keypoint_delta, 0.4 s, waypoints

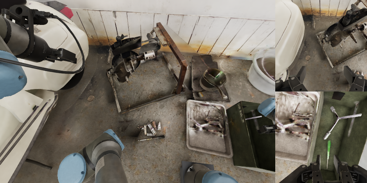R 672 716 128, 0 100 0, 100 0 -1, 35. L -305 323 335, 4 87 49, 99 2 -11, 88. Camera 939, -5 87 50, 100 5 0

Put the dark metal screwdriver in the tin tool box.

R378536622511502501502500503
